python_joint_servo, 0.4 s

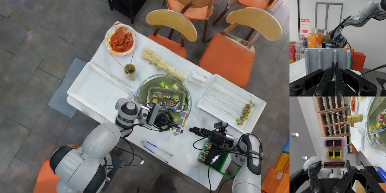R joints -21 24 11 -122 70 79 -49, 472 -87 275, -20 98 4, -13 1 -99, 76. L joints -44 0 40 -149 -101 101 143, 440 -4 284, 17 -98 -6, -98 -18 12, 7. Camera 352 144 1475, 12 8 -99, 52 -85 0
right.servo_j([-0.365, 0.423, 0.188, -2.127, 1.225, 1.371, -0.862])
right.gripper.move(0.076)
left.servo_j([-0.768, 0.004, 0.690, -2.604, -1.755, 1.755, 2.488])
left.gripper.move(0.007)

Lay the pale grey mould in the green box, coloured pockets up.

right.servo_j([-0.367, 0.412, 0.190, -2.129, 1.242, 1.370, -0.862])
left.servo_j([-0.772, -0.004, 0.690, -2.621, -1.778, 1.758, 2.503])
left.gripper.move(0.004)
